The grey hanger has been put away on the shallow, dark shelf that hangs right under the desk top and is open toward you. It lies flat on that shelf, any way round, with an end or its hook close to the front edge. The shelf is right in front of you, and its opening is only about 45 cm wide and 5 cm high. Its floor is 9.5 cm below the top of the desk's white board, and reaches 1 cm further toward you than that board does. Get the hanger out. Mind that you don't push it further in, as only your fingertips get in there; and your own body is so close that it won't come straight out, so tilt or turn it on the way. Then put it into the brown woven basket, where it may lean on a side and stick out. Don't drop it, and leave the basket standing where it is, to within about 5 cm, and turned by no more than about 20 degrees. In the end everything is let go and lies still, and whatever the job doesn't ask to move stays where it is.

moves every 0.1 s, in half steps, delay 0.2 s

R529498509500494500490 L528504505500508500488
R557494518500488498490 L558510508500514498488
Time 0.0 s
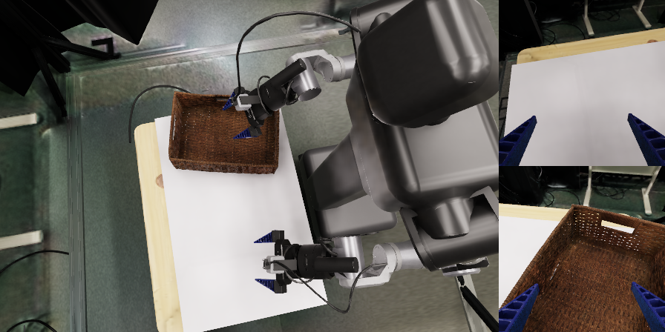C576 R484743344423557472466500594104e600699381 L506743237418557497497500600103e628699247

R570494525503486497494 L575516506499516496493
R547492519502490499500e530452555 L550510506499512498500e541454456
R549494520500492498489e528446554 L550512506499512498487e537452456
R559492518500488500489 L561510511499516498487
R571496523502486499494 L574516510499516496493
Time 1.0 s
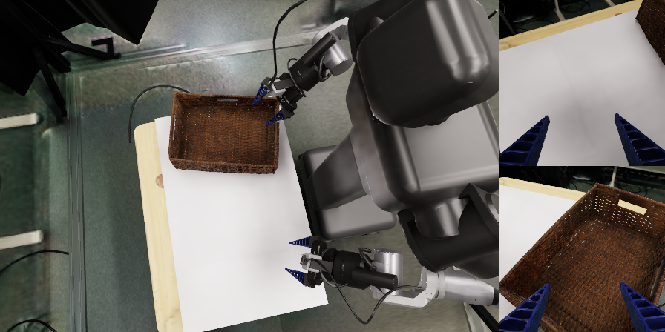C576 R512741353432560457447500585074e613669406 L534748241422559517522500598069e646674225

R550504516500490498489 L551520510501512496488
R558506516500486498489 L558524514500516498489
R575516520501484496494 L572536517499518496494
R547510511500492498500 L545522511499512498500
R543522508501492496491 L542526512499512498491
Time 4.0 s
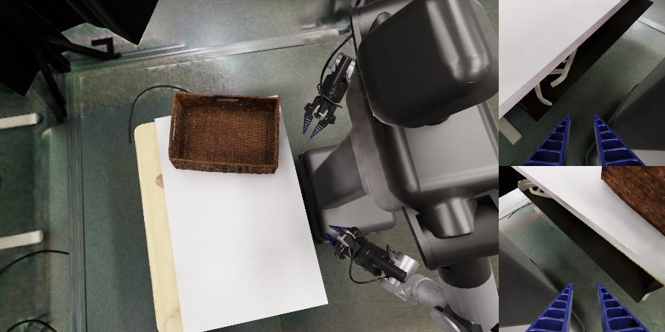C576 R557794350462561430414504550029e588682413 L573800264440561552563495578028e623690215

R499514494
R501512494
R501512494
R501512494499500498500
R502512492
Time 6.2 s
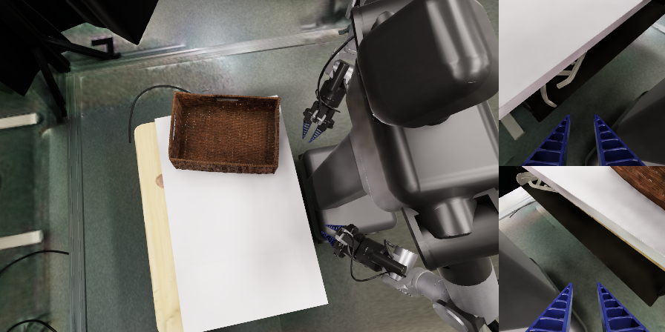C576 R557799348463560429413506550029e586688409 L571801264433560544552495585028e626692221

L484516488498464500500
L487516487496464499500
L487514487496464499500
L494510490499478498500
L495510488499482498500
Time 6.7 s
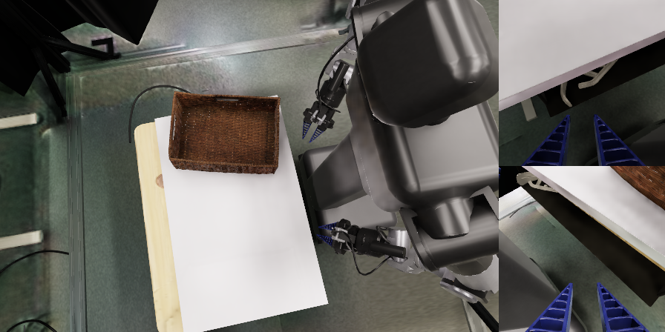C576 R557799348463560429413506550029e586688409 L566805262423561519522498598028e632695236

L493510488496478499500
L491510494498478500500
L500506492498488500500
L498506491498488500500
L496508493498484500500
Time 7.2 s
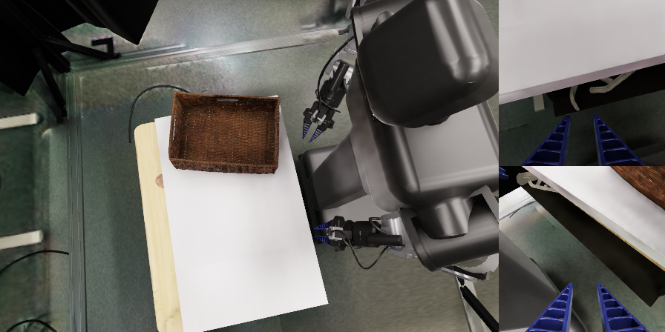C576 R557799348463560429413506550029e586688409 L563807261421561504504499600028e632697247

L493508494498480500500
L496508491499482498500
L499504494499490498500
L503502495
L503502497e498502489
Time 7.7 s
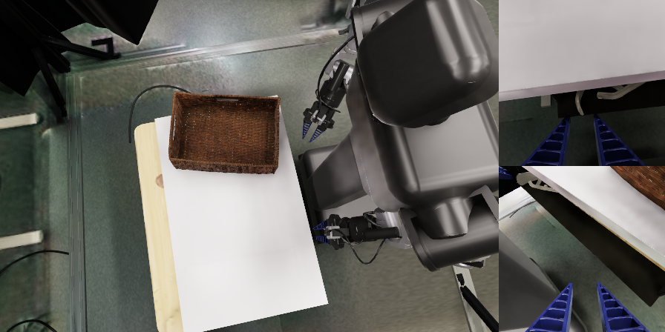C576 R557799348463560429413506550029e586688409 L561808260421561493491500600028e630699253

Le497502489
hold
hold
L503500497
hold
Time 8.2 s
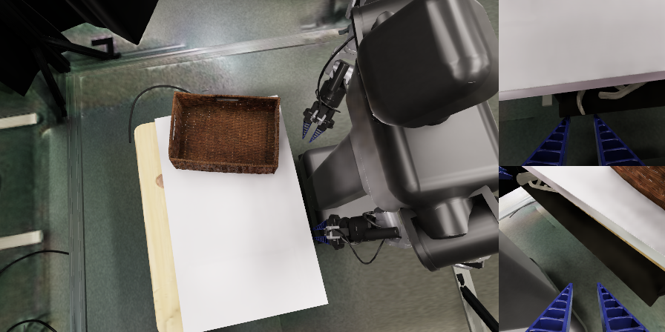C576 R557799348463560429413506550029e586688409 L561808259422562492490500600028e630699253

hold
hold
hold
hold
hold
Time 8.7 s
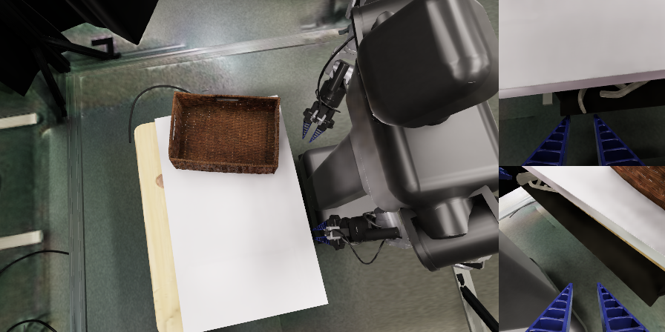C576 R557799348463560429413506550029e586688409 L562808259422562492490500599028e630699253

L486510499
L476520496498498501500
L472518497
L480516497500496500500
L489510495
L490508500
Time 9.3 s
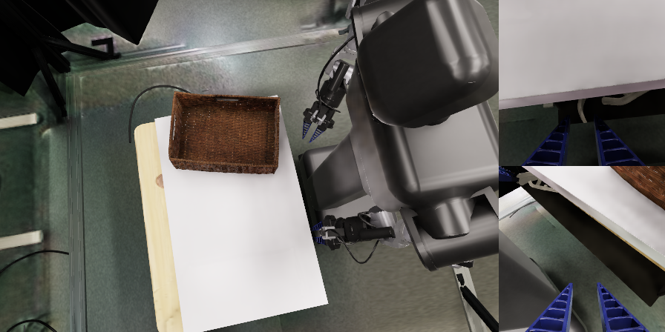C576 R557799348463560429413506550029e586688409 L558811258422562491489501599028e625702253

L490508500
L486508499
L488508499e480508487
L488508499e480508487
L487506503
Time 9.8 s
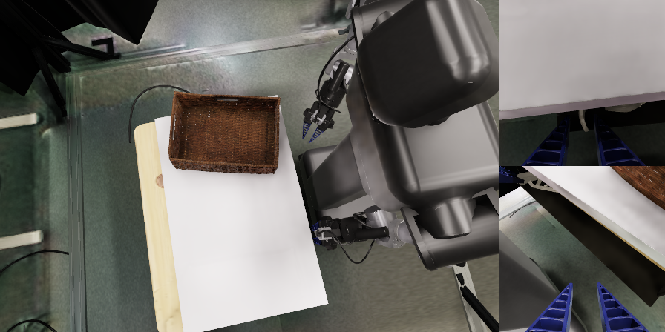C576 R557799348463560429413506550029e586688409 L555814257422562489486501599028e621704253

L494504501500500500472
L498502501500500500472
L500500502500498500486
L498500501500498500488
L500500502500500500488
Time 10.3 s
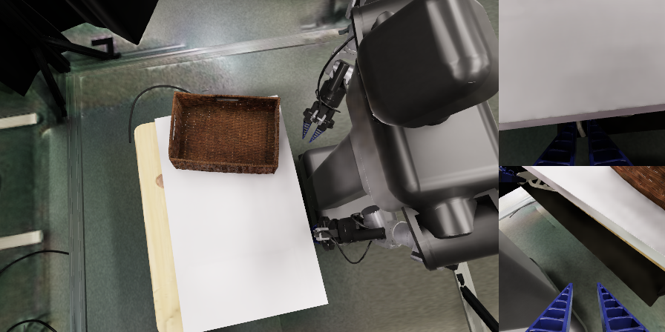C576 R557799348463560429413506550029e586688409 L554815257422562490488502599013e619705252

L500500500500500500488
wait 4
L529494492500502498490
L556488483499504496490
L549492483499504494490
L544488488499506496490
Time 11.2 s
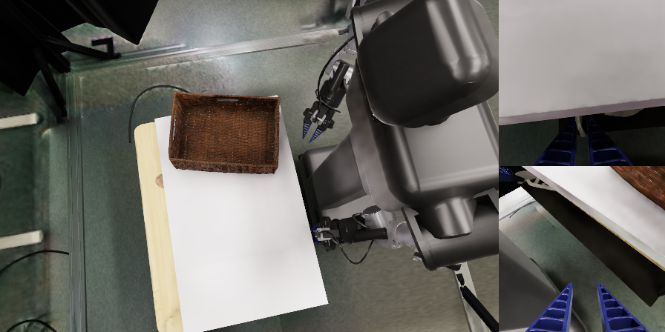C576 R557799348463560429413506550029e586688409 L557814256422562490488502599013e621704251

L554482482499506496490
L549490483499504494490
L538488487501504496490
L539484485499506496490
L546488478498506493490
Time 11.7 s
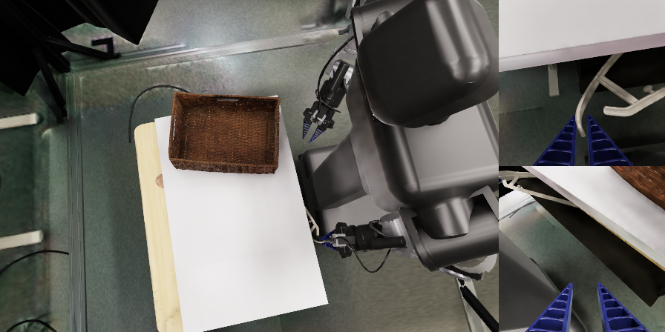C576 R557799348463560429413506550029e586688409 L569811252425566493493503600013e631697246

L523492491
L516492492
L521492491501502496490
L523492489
L516492492499502498490
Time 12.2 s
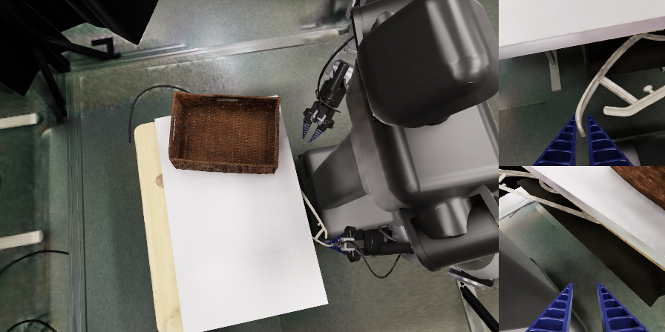C576 R557799348463560429413506550029e586688409 L577809249427568494496504600013e636694242

L514494493
L513496491499502498490
L512496493
L512496493
L512494493500502498490
